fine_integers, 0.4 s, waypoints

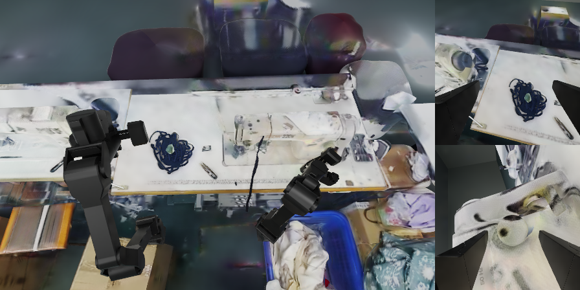R 284 -478 111, 71 -68 -19, 0 26 -96, 61. L 244 254 405, 79 15 -59, 19 -98 0, 86. Camera -118 -40 973, 47 1 -88, -2 -100 -2
28392,-47827,11104,-6253,19419,-14811,6097,24422,25388,40463,-27165,-2625,-13788,8599

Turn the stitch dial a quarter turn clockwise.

28958,-48217,10935,-6413,19080,-15394,6132,24440,25377,40451,-27175,-2639,-13784,8600
